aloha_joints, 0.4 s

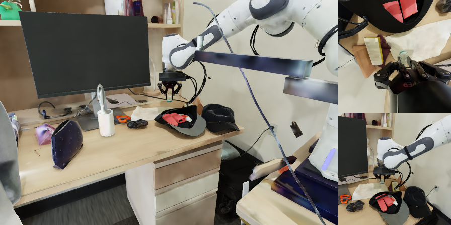R joints -19 55 30 -76 -41 131 64, 775 15 91, 15 -11 -98, 63 78 1, 28. Camera -75 752 446, 70 -61 -37, -65 -76 0
[-0.326, 0.965, 0.521, -1.327, -0.722, 2.280, 1.121, 0.32]

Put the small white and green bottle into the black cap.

[-0.351, 0.898, 0.527, -1.412, -0.700, 2.281, 1.116, 0.00]
